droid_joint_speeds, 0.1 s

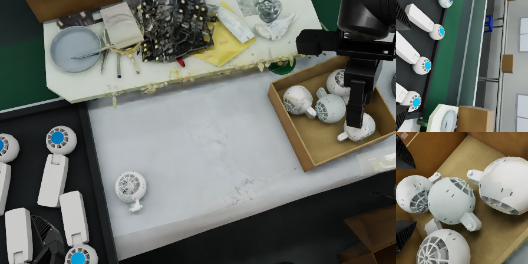R joints 44 -132 -12 -98 -88 66 46, 269 -433 63, -47 13 -87, 37 -87 -33, 70. L joints 3 7 8 -156 15 77 -3, 474 224 200, 94 -14 -30, -14 -99 2, 94. Camera 233 21 889, 24 -19 -95, -61 -79 0

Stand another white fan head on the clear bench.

[0.09, 0.07, -0.02, -0.05, -0.09, -0.03, -0.20, 0.26, 0.00, 0.00, 0.00, 0.00, 0.00, 0.00, 0.00, 0.00]
